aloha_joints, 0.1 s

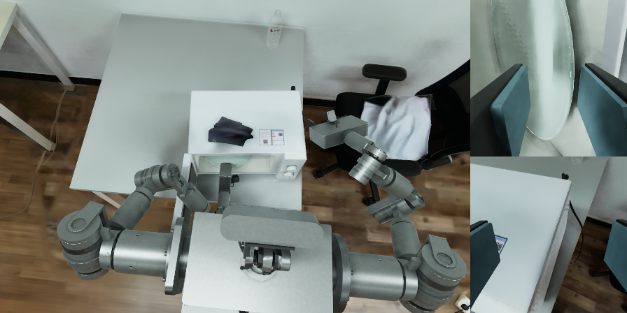R joints 146 -78 37 112 28 -91 -135, 491 -198 130, 66 35 -66, 42 -91 -6, 71. L joints 30 103 61 -80 -15 84 -60, 394 113 -174, 83 4 -56, -56 -2 -83, 30. Camera -37 54 1063, 37 2 -93, 10 -100 2
[0.523, 1.797, 1.058, -1.397, -0.264, 1.461, -1.048, 0.37, 2.554, -1.364, 0.641, 1.953, 0.488, -1.588, -2.350, 0.87]

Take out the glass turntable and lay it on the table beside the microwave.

[0.581, 1.791, 1.068, -1.302, -0.215, 1.462, -1.050, 0.37, 2.554, -1.364, 0.641, 1.953, 0.488, -1.588, -2.350, 0.88]
